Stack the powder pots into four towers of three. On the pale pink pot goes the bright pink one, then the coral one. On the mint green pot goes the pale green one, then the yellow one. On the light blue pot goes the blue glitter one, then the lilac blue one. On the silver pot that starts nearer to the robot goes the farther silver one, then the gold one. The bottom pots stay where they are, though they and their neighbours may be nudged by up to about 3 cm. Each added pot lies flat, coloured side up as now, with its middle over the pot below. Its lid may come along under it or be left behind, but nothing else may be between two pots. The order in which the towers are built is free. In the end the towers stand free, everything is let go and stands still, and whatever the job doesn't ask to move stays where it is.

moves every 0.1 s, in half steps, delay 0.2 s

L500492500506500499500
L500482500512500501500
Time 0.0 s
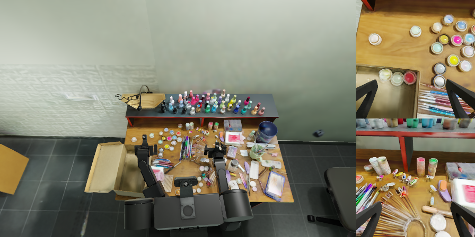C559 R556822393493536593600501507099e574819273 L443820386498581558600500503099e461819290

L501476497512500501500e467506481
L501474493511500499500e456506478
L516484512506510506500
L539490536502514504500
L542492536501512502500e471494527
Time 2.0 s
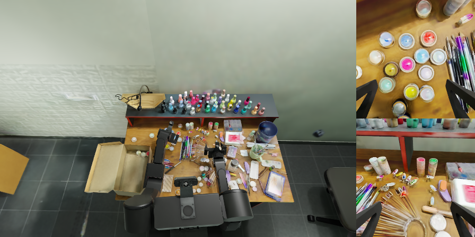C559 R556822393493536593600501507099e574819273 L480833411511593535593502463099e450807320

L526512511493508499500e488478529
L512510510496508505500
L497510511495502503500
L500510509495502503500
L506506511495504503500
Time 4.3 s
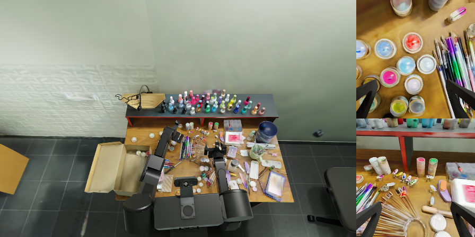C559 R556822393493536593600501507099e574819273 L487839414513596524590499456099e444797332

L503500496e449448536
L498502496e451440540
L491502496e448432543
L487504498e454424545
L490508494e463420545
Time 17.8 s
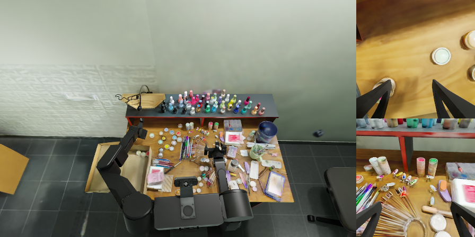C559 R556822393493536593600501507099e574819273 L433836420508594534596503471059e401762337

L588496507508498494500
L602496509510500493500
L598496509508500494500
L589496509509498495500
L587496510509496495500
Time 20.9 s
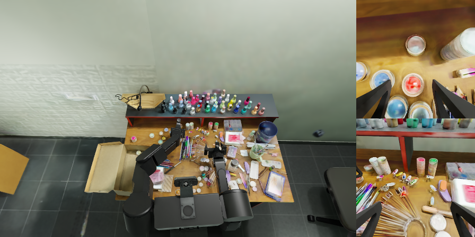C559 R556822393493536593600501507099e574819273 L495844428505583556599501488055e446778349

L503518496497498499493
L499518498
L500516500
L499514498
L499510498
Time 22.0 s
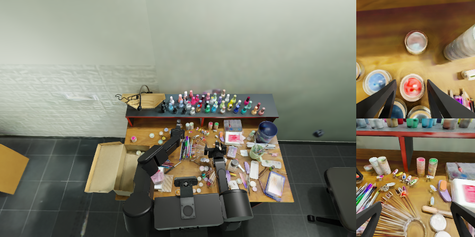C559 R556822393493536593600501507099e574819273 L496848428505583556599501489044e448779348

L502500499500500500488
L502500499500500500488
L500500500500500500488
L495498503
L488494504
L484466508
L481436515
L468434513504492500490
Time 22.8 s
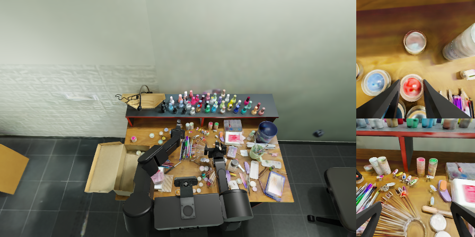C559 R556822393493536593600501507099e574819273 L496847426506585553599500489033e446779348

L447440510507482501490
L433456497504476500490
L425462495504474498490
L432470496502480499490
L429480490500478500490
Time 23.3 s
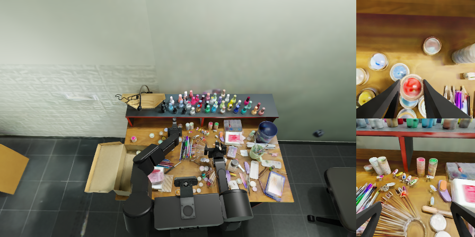C559 R556822393493536593600501507099e574819273 L484837426496584554600500509033e439778347

L424482489500474500490
L429484490502478499490
L423486491501478502490
L419486489500474500490
L426488492500476500490
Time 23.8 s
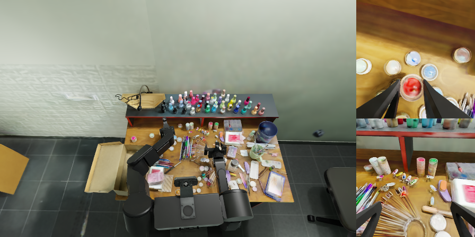C559 R556822393493536593600501507099e574819273 L469834423485585551595499530033e431778345

L422490490500476500490
L418490487500474500490
L424492489500476500490
L420494491501476502490
L418494487500474500490
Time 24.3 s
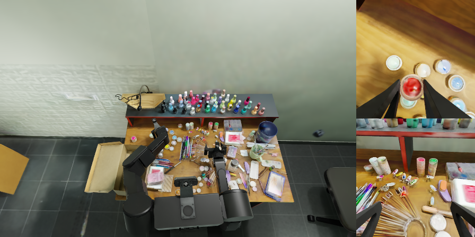C559 R556822393493536593600501507099e574819273 L454832421475585546587499549033e426778343

L416498486498476501490
L411498486498474501490
L409498487498470501490
L416500488498474501490
L408504486496472502490
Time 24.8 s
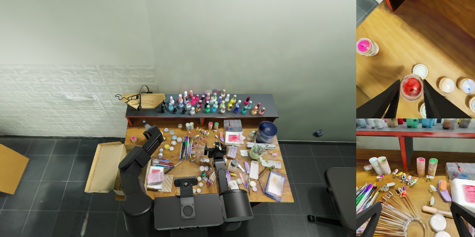C559 R556822393493536593600501507099e574819273 L438831418467586538574498567033e421778340

L407504484496470502490
L413504485496474502490
L435502489498484501490
L442502490499484503490e488508486
L446504488499484503490e492510489
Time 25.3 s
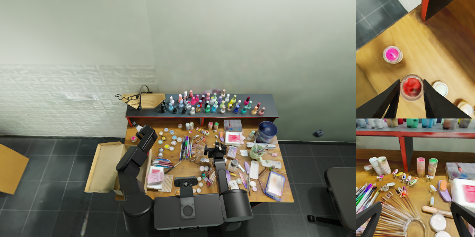C559 R556822393493536593600501507099e574819273 L425832416462587531562499579033e418778339

L454510486497484499490
L462508489498488501490
L467502493498490501490
L468502492498492501490
L472500495500492500490
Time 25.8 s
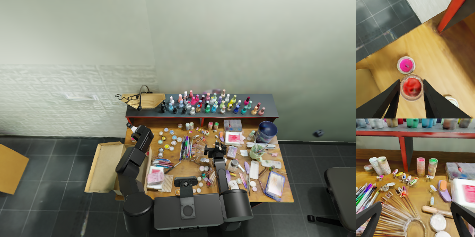C559 R556822393493536593600501507099e574819273 L417833414458587526553500585033e417779338

L478502501
L481508503
L484512504
L492506502e511510499
Le509508500
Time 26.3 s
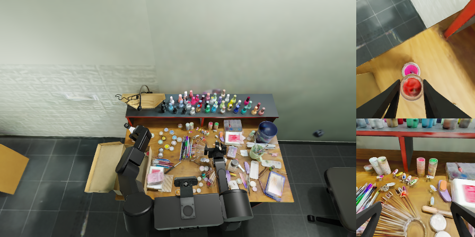C559 R556822393493536593600501507099e574819273 L413834414457587525551500586033e417780337

L504504498
L496502497
L497500499
L497500499
L497502499
L484500504
L474498507
L466494509
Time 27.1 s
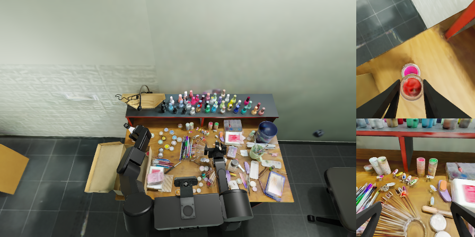C559 R556822393493536593600501507099e574819273 L413835415458587525551500586033e418781337

L471488509
L483492507
L490494510
L493500508
L494502506
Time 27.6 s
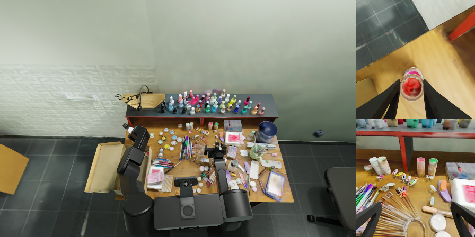C559 R556822393493536593600501507099e574819273 L410837415457587524551501586033e418781337

L501504506
L506506506
L505504504
hold
hold
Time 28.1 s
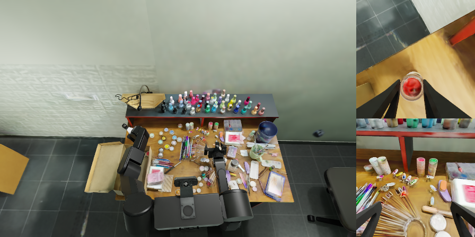C559 R556822393493536593600501507099e574819273 L409838416457587524550501586033e419781337

hold
hold
L496494502500500500528
L490488503500500500528
L484458504501500502520
L478428505
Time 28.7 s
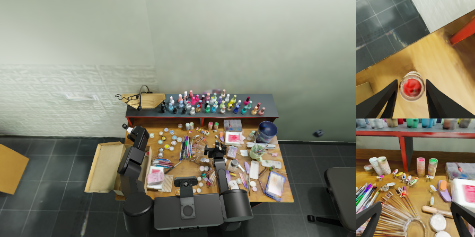C559 R556822393493536593600501507099e574819273 L409839416458588524550500587057e418780337

L502432521508510507500
L531452533515516510500
L566488521510518506500
L561500513504514503500
L566506510504516503500
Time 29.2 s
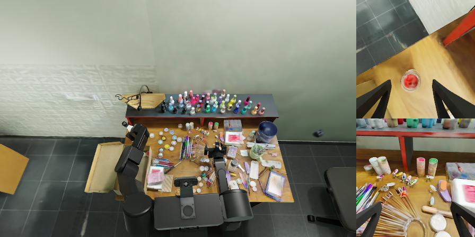C559 R556822393493536593600501507099e574819273 L415831418458586528555500583059e418779338

L564500513506520508500
L580500514507524505500
L564500509504518503500e529522498
L560498511506516503500e530520497
L567506512505516502500
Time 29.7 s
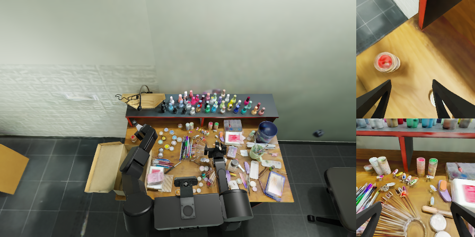C559 R556822393493536593600501507099e574819273 L428832421458583537566500575059e424782339

L582504513506522503500
L562500510505516502500
L558504507504516503500
L558504512506520506500
L576508511506522506500
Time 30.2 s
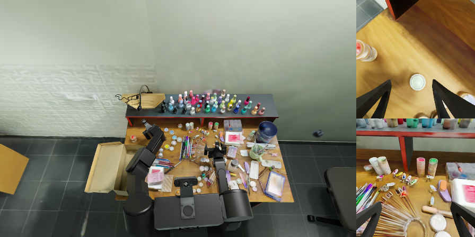C559 R556822393493536593600501507099e574819273 L442833423462581545574498567059e431785340

L584514509506522506500
L577516509506522506500
L570516508504520507500
L540512503501512506500
L546514505503512505500
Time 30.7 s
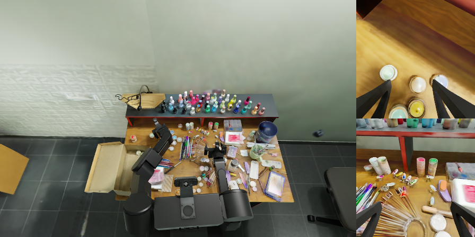C559 R556822393493536593600501507099e574819273 L462835427469577556586497550059e440787341

L553514510506516508500
L567520507504518507500
L553516501500514504500
L534516500500510504500
L523516506503510505500
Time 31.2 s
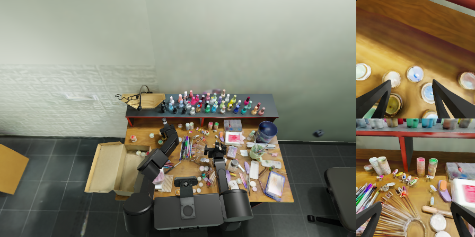C559 R556822393493536593600501507099e574819273 L475837430475574562592498540059e447788342

L529518503501510506500
L530516500500508504500
L525510500502506504500
L513508500502504504500
L506512499
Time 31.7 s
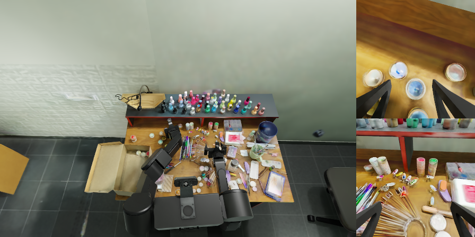C559 R556822393493536593600501507099e574819273 L481840431477572566594499533059e452788342

L501518497
L500522496
L499522494
L499518494
L500510496
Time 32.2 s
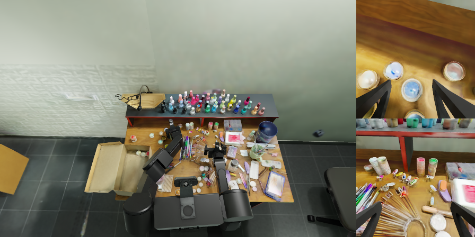C559 R556822393493536593600501507099e574819273 L482843432477571567595501532059e454788342

L501506497e497494506
L503504496e497494506
L494492506503502505500
L492494506
L496494505
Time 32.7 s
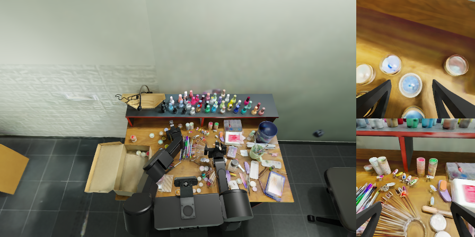C559 R556822393493536593600501507099e574819273 L483845430477572566595501532059e454788342

L496494505
L497494504
L500494504
L497494504
L496498502
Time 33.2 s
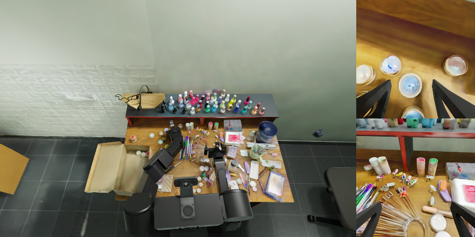C559 R556822393493536593600501507099e574819273 L483845431477572566595501532059e454788342

hold
L496500500
L496500502
L496500502
L496500500
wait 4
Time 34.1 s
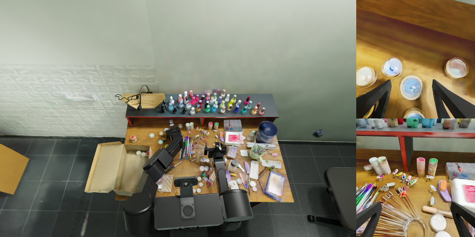C559 R556822393493536593600501507099e574819273 L482844431477571566595501532059e454787343

hold
L501506502500502500489
L499512503497502499489
L496512500497498499494
L492512502
L502514504
L499510503
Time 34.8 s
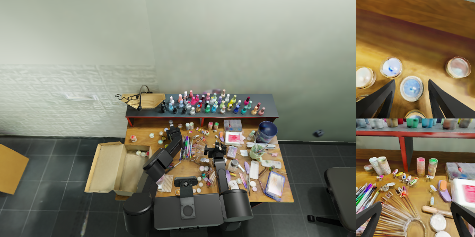C559 R556822393493536593600501507099e574819273 L481846431478571566595501531048e454787343

L506504499
L514498501
L516496500
L514496501
L517496502
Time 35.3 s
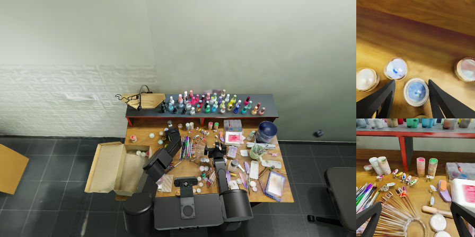C559 R556822393493536593600501507099e574819273 L479848432476571566595502532048e454787343

L514498501
L509498500
hold
hold
hold
L499504498
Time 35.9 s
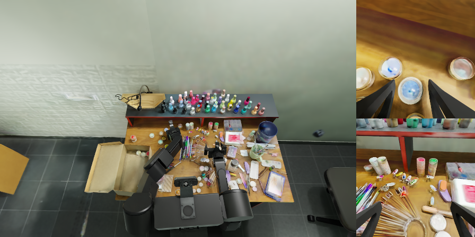C559 R556822393493536593600501507099e574819273 L481847432477571566595501532048e455787343

L500506496
L500506496
L500506496
L500506496
L502506495
L500506496
L502506495
L500506496
L501504497
L501504497
L501504497
L501504497
L501504497
L501504497
L501504497
L501504497
L501504497
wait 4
L500500500500500500472
L500500500500500500472
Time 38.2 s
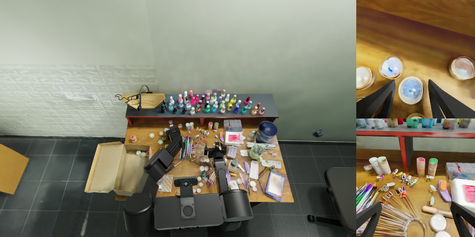C559 R556822393493536593600501507099e574819273 L481848432477572566595501532041e455787343

L500500500500500500486
L500500500500500500488
L500500500500500500488
L500500500500500500488
L496498502
L492494502
L485476506
L480460509
L490454510505508502490
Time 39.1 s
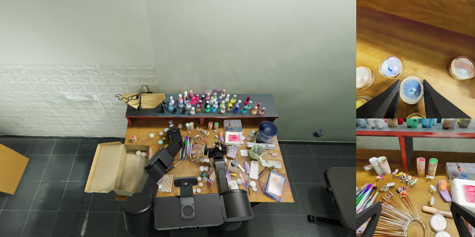C559 R556822393493536593600501507099e574819273 L482847430478574564595500533032e454787343

L498458508507514505490
L507452505506522503490
L512446501505530502490
L503454501509526504490
L499470498509518504490
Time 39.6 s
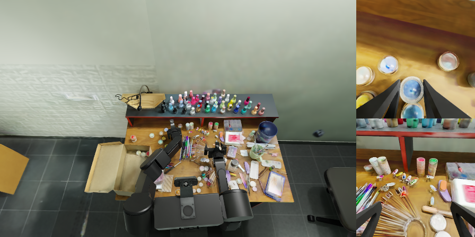C559 R556822393493536593600501507099e574819273 L486840429488574566598499519032e449787342

L510482493505516502490
L509486491504514503490
L496492493502510504490e476492502
L487498493502504504490
L484498495
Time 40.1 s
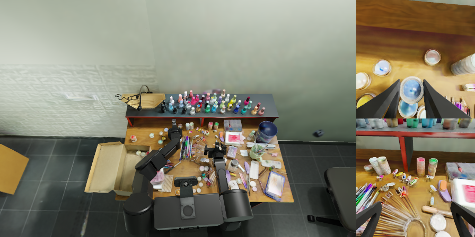C559 R556822393493536593600501507099e574819273 L489838427496573568600499507032e443787342

L487494498505502502490
L486498496
L483500498
L483494502
L484492504
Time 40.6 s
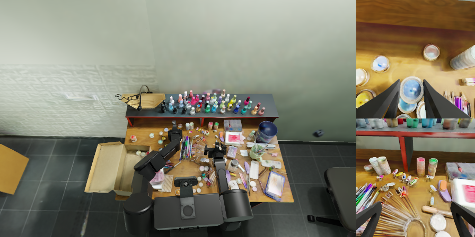C559 R556822393493536593600501507099e574819273 L489839426496573568600499507032e441787341

L486492503
L484492504
L488494504
L495496503
L501494502
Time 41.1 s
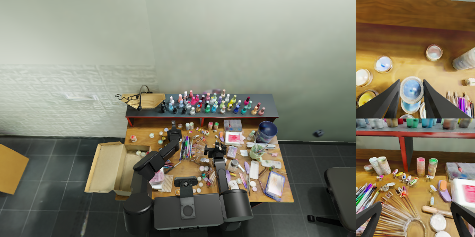C559 R556822393493536593600501507099e574819273 L487838426495572569600500507032e440787341

L501494502
L499496503
hold
hold
L498504488
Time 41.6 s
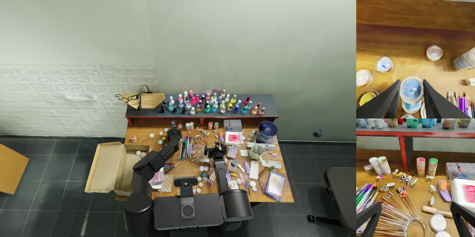C559 R556822393493536593600501507099e574819273 L487838426496572569600500506032e440788340

L499506478
L505508472
L508514468
L508518477
L504518486
L502520490
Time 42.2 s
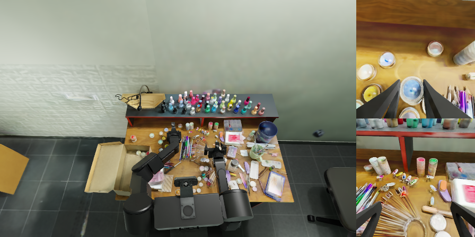C559 R556822393493536593600501507099e574819273 L487838422495571570600500506032e438789339

L502522492
L504526491
L502522492
L504520491
L505514493
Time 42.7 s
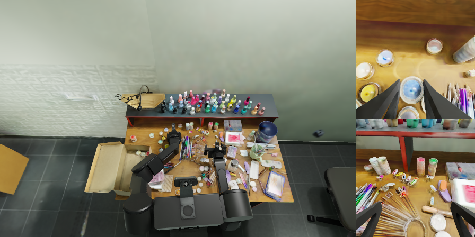C559 R556822393493536593600501507099e574819273 L487840422495570571600501506032e438790338

L506514494
L504514495
L503514494
L506510494
L507506496
L509500500
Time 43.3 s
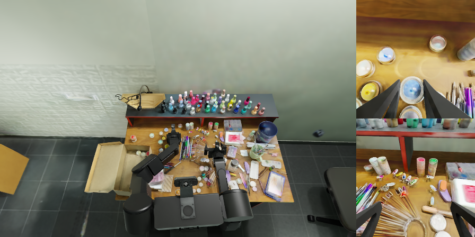C559 R556822393493536593600501507099e574819273 L486842421495571570600501506032e438790338

L509498500
L504500500
hold
hold
hold
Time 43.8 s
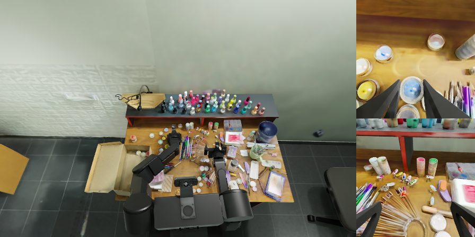C559 R556822393493536593600501507099e574819273 L487842421495571570600500506032e439791338

L496498500498500501528
L492494502498500501528
L489474508501500502521
L486454512
L478456530509510500500
L461464550514518501500
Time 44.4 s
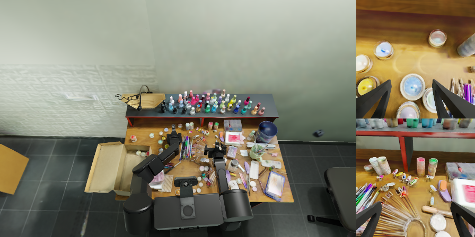C559 R556822393493536593600501507099e574819273 L488842419495575566600500507060e437790338

L428486557509516504500
L418492562509514504500
L413488562508510507500
L434488542505504504500
L446492535505502504500
